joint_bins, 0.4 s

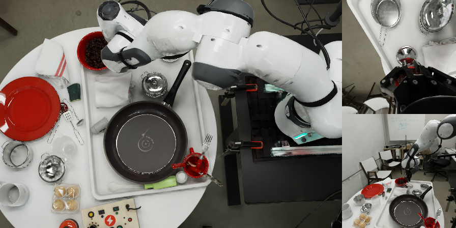R joints -16 58 -14 -91 21 147 -20, 582 -326 83, -1 0 -100, 36 93 -1, 31. Camera 444 244 1497, -2 -22 -98, -100 8 0

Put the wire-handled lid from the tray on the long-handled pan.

125 128 131 128 124 129 130 92
